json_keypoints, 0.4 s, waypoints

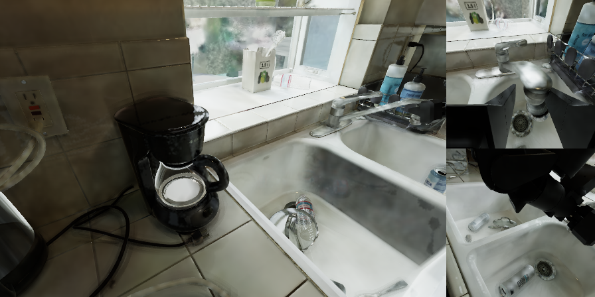R 529 -211 153, 89 -21 -40, -23 -97 0, 35. Camera 332 633 411, 71 -46 -54, -55 -84 0
{"arm": {"points": [422.1, -186.1, 201.1, 535.3, -183.9, 152.6, 522.8, -237.8, 152.6]}}

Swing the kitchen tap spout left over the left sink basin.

{"arm": {"points": [420.8, -159.0, 201.2, 533.7, -155.0, 152.3, 522.1, -208.6, 151.9]}}
